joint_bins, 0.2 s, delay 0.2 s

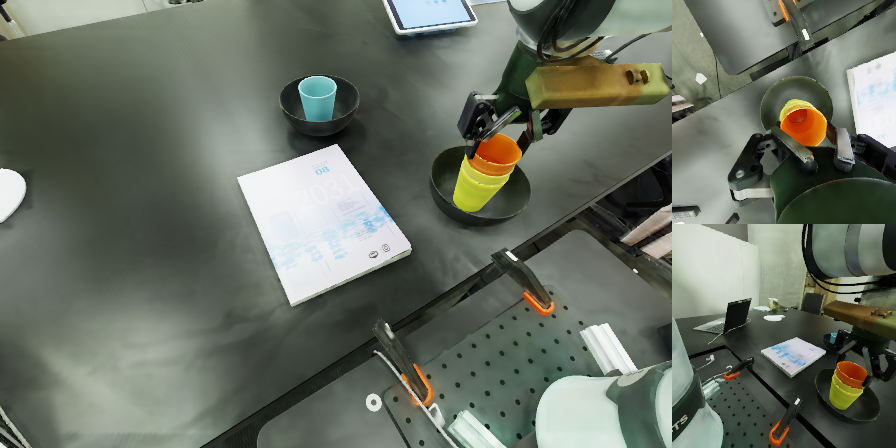R joints -17 -2 -6 -158 -3 156 2, 357 -147 123, 0 0 -100, 39 92 0, 77. Camera 132 261 473, 50 -29 -82, -47 -88 2

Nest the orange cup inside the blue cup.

133 126 131 142 130 112 130 105
